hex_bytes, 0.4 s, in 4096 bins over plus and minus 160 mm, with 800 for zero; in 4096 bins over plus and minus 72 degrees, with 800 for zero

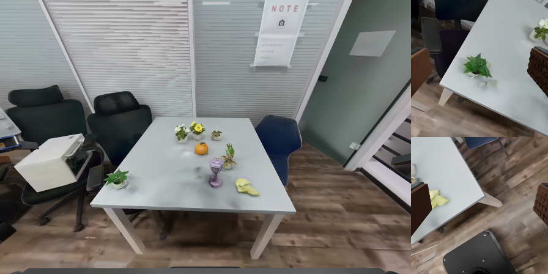R 506 260 235, 1 82 57, 79 34 -51, 75. L -531 263 311, -2 62 78, 88 -35 31, 75. Base. Camera 668, 0 55 83, 100 0 0

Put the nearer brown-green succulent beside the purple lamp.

80080080080080080000F8008008008008008000088E5795804
